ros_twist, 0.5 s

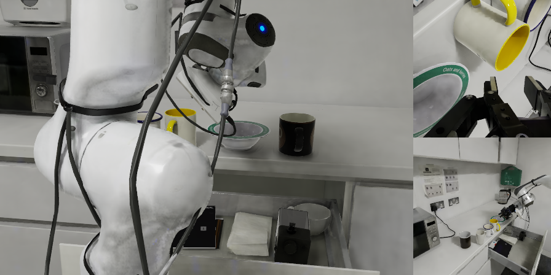R 656 5 139, 68 45 -58, 14 70 70, 36. Camera -537 -186 435, 94 14 -31, 15 -99 0

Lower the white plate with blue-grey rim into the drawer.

twist: {linear: {x: -0.061, y: -0.196, z: -0.126}, angular: {x: 0.59, y: 0.19, z: -0.64}}
gripper: {position: 0.036}
